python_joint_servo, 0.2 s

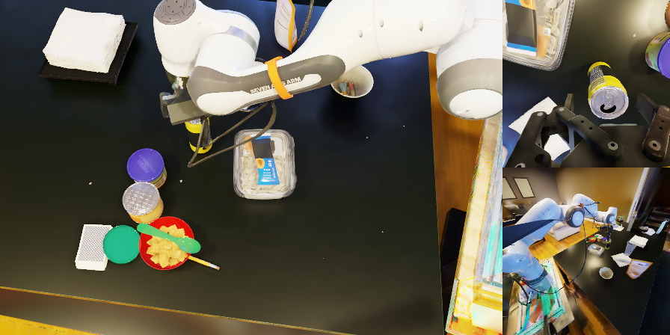R joints 9 60 -2 -56 -2 116 63, 777 103 144, 1 -6 -100, 80 60 -3, 88. Camera 463 601 1011, 16 -43 -89, -93 -36 1
arm.servo_j([0.166, 1.040, -0.031, -0.977, -0.035, 2.016, 1.092])
arm.gripper.move(0.088)

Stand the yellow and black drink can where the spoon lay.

arm.servo_j([0.160, 1.071, -0.031, -0.961, -0.033, 2.055, 1.089])
arm.gripper.move(0.087)
